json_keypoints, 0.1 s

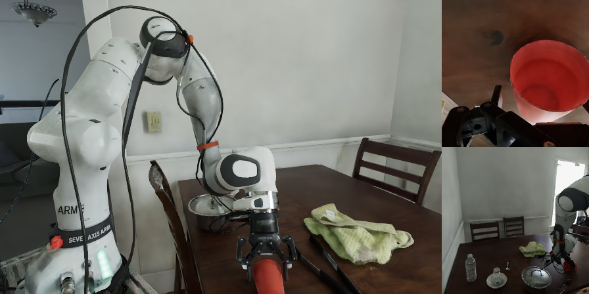R 294 -337 39, -37 -35 -86, 71 -70 -1, 88. Camera -137 -623 498, 68 70 -22, 71 -71 -3
{"arm": {"points": [337.8, -294.5, 141.9, 255.3, -299.0, 39.4, 332.3, -374.9, 37.8]}}

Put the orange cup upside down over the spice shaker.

{"arm": {"points": [318.4, -314.0, 157.0, 254.4, -301.0, 42.7, 331.6, -377.0, 42.1]}}
